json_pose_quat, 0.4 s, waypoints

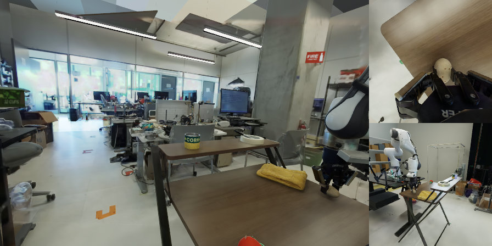R 533 -198 25, -2 0 -100, 44 90 -1, 33. Camera 292 517 329, 90 -40 -16, -40 -91 6
{"arm": {"position": [0.533, -0.198, 0.025], "rotation": [0.007, -0.226, -0.974, 0.003], "gripper": 0.033}}

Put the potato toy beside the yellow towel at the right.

{"arm": {"position": [0.535, -0.197, 0.022], "rotation": [0.000, -0.218, -0.976, -0.001], "gripper": 0.000}}
